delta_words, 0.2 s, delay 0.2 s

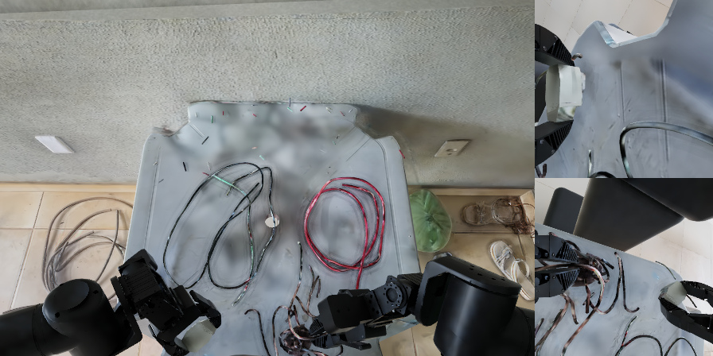R 110 760 2, -50 82 -27, -25 16 96, 7. L -124 808 2, 30 90 -32, 77 -3 64, 66. Camera 848, 1 91 40, 100 -1 0

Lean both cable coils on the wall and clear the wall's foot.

R left 1 down 16 near 2 ccw 1 close 7 L right 1 down 16 near 3 tipnear 1 ccw 1 close 41
